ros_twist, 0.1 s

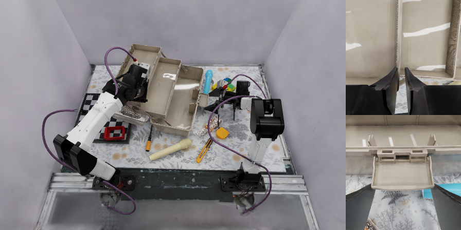R 417 -164 84, 24 95 -20, 97 -24 0, 89. L 329 160 244, 66 -7 -75, -17 -98 -5, 12. Camera -190 -3 947, 52 3 -86, 1 -100 -2

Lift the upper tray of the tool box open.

right_twist: {linear: {x: 0.000, y: 0.000, z: 0.000}, angular: {x: 0.00, y: 0.00, z: 0.00}}
right_gripper: {position: 0.077}
left_twist: {linear: {x: 0.000, y: 0.000, z: 0.000}, angular: {x: -0.02, y: 0.01, z: -0.02}}
left_gripper: {position: 0.011}
